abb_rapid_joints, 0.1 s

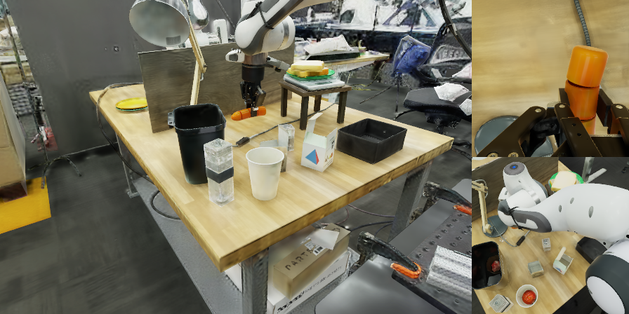R joints -13 57 14 -69 -13 130 -81, 775 -45 89, 8 0 -100, -98 16 -8, 32. Camera 1 554 420, 73 -50 -46, -58 -82 -4
MoveAbsJ [-12.8,57.3,13.7,-69.3,-13.3,130.3,-81.3], vmax, fine, tool0;
g_MoveTo 32.2;

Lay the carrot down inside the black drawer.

MoveAbsJ [-17.3,46.6,13.6,-86.3,-11.9,136.2,-79.9], vmax, fine, tool0;
g_MoveTo 0.0;
